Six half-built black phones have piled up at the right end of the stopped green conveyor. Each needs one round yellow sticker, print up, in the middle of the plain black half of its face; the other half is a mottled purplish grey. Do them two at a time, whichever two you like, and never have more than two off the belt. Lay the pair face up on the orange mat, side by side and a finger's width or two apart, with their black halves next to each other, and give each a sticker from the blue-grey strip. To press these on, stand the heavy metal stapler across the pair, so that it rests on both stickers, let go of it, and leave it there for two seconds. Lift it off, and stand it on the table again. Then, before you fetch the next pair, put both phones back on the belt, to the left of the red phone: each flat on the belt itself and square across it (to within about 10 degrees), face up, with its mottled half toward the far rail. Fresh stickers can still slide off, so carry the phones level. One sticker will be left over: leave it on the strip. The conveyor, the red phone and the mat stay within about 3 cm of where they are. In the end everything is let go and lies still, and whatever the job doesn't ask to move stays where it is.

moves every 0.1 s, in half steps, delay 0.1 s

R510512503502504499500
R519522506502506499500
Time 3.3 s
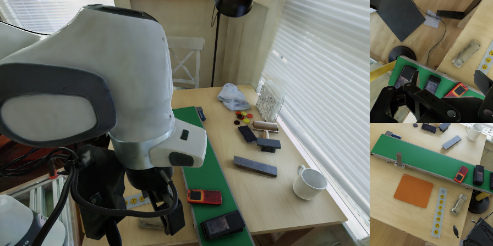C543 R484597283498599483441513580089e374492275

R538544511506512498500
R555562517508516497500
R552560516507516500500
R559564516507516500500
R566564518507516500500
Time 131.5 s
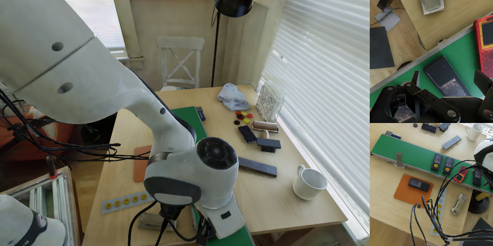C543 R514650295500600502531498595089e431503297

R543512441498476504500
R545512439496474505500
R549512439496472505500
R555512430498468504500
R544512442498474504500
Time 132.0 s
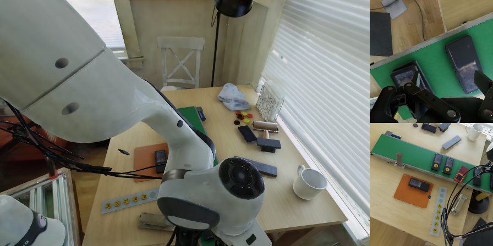C543 R522650282500600501515499599089e436506293

R543514441498472504500
R541514447496472505500
R540512450496470505500
R535512457496476505500
R530520463496476505500
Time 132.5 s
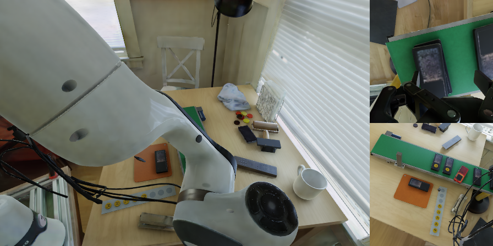C543 R529650272500600501499499600089e440509289

R525524469496478505500
R520528473496478505500
R518528477496482505500
R515524479496486505500
R509522488496490505500
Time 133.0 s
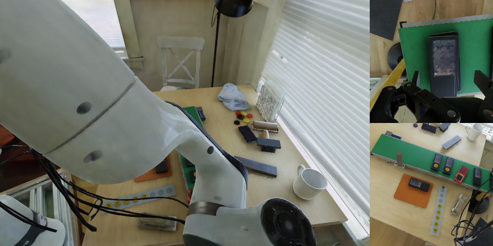C543 R532652268500600501488499599088e443512287

R502522496496492505500
R496522501495494504500
R496520501495496504500
R498518497
R498514494
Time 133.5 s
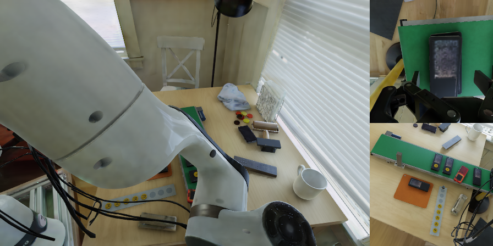C543 R532654269499600502485498599088e445513287

R500512493
R501510494
R501510494
R501510494
R504508495
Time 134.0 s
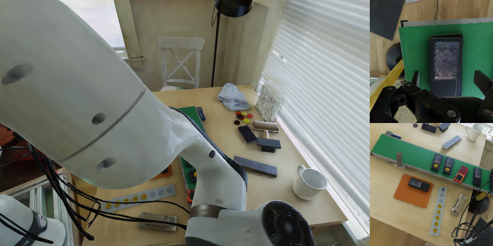C543 R531655268498600500483499599088e445513287

R505504496
R506502498
R504500499
R504498499
hold
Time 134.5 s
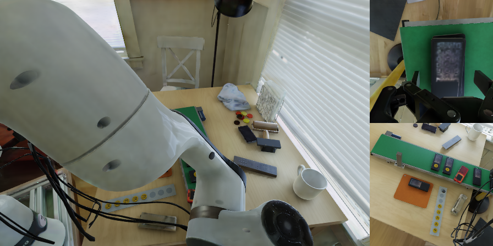C543 R532656268498600499484500599088e445514287

hold
hold
hold
hold
R498500501500500500460
R498500501500500500460
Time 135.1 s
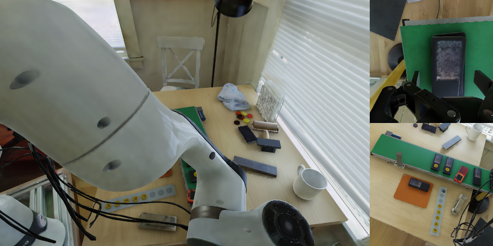C543 R532656268498600499485500599086e446514287

R498500501500500500460
R498500501500500500460
R498500501500500500466
R498500501500500500476
R498500501500500500480
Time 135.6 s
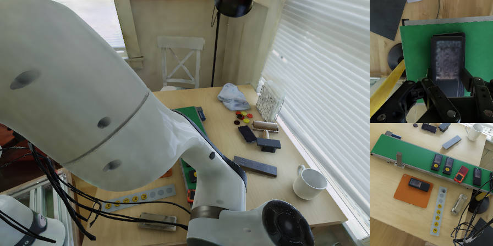C543 R532656268498600499484500599050e445514287

R497500500500500500480
R497500500500500500480
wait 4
R498488501
R497476500
R498460501
R498442501
R488446511501510502490
R474454522502520503490
R452468543502528503490
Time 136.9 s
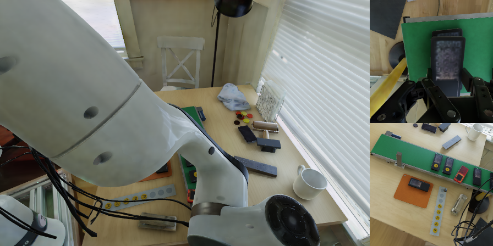C543 R533651269500600500488500599050e443512288

R434478562501534504490
R439482555500528503490
R437482559500528500490
R437482559499528498490
R434482559499528498490
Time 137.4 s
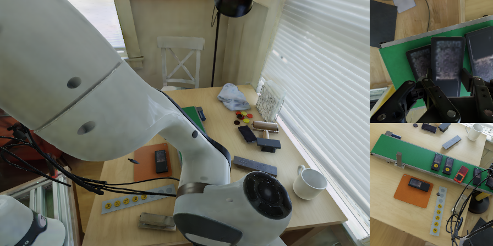C543 R524651280497600500507500600050e438508291

R430480564499530498490
R428480568500530497490
R430480564500530497490
R429480565500530497490
R429480565500532497490
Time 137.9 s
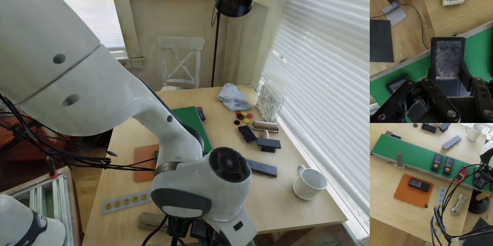C543 R513651293498600500526500597050e431503295

R432480563500530497490
R430480564502530499490
R430480564502532499490
R435480560502530499490
R434480562500530497490
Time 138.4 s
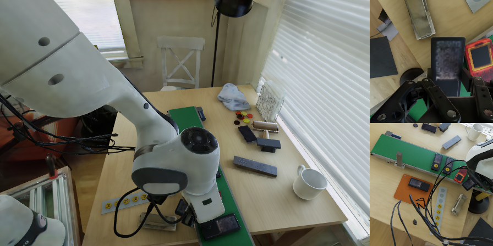C543 R501651307498600501544501590050e425500298

R433482564500532497490
R434482562500530497490
R433482564502530499490
R433482564502532499490
R438482561502530499490
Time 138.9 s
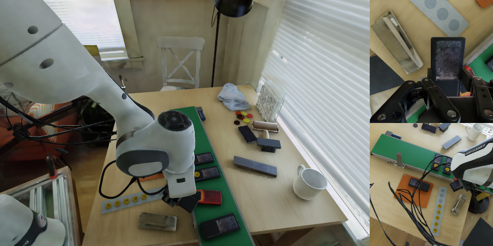C543 R490650320498600500560501580050e419498300

R438484564502532499490
R436484568502532499490
R437486566502530499490
R434486569502530499490
R435486570502532499490
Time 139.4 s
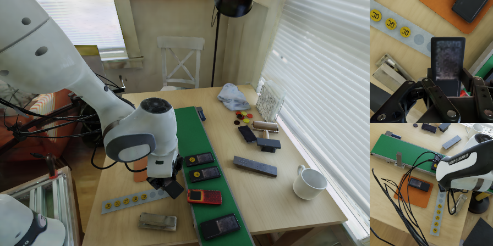C543 R479650333498600500574501567050e414496302

R437486566503530498490
R438494568503530498490
R437504566503530500490
R439510565503530500490
R440522567503530500490
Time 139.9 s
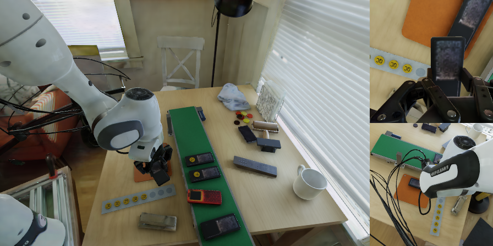C543 R468651346499600501585501552050e411496305

R443534567502532499490
R443544567501532502490
R458538551501526502490
R461540549501526502490
R468538548501528502490
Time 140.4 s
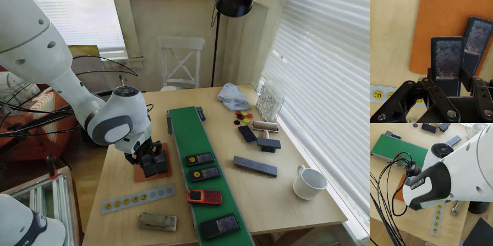C543 R457657357500600501593500538050e411498312

R472538550501528502490
R476534545500524500490
R484532539500522500490
R488530531500520500490
R493528528501520502490
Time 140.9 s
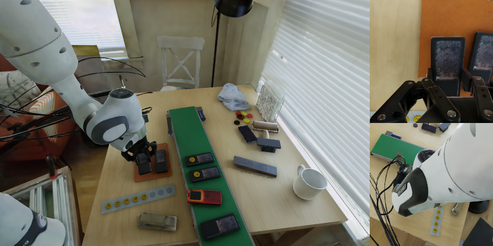C543 R452662363500600501597500525050e412501319

R495524524501518502490
R497520522501514502490
R498518514500510500490
R499516506500508500490
R500516500500506500490
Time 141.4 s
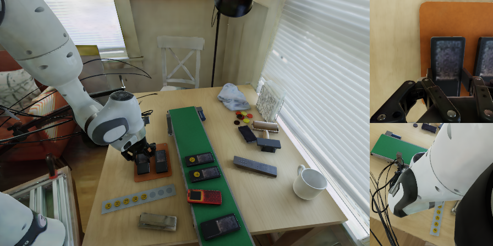C543 R450666365500600501598500519050e413503323

R502514499
R503510500
R501506502
R502502503
R502502506
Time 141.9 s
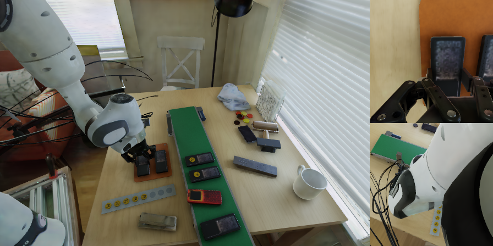C543 R450667364500600501598500519050e413504324

R502500506
R502500506
R502500503
R502500503
hold
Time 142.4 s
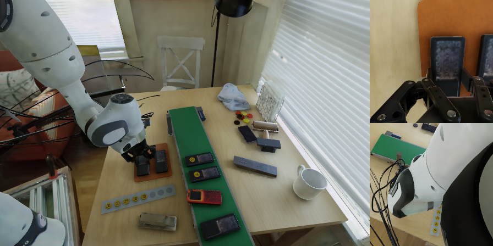C543 R450667365500600501599500516050e413504324

hold
hold
hold
hold
hold
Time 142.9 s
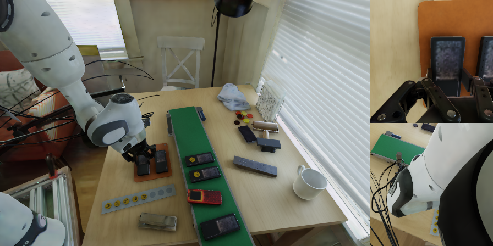C543 R450667365500600501599500517050e413505325

hold
R502500499500500500514
R502500499500500500511
R502500499500500500511
hold
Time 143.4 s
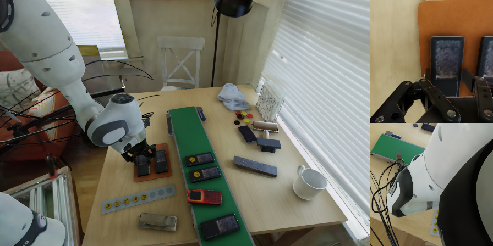C543 R450667365500600501598500517061e413505325

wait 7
R502488499
R502476499
R500460500
R496444501
R491446494500488503500
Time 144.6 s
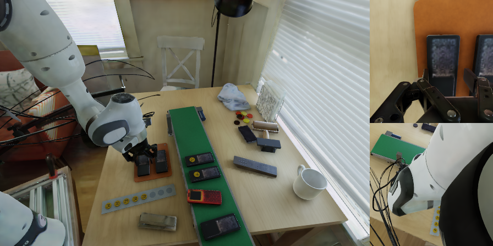C543 R452666365501600502599499517061e413504323

R489456486500476503500
R491468464498464501472
R495480446498454501472
R499484431498450501475
R504484425498446501486
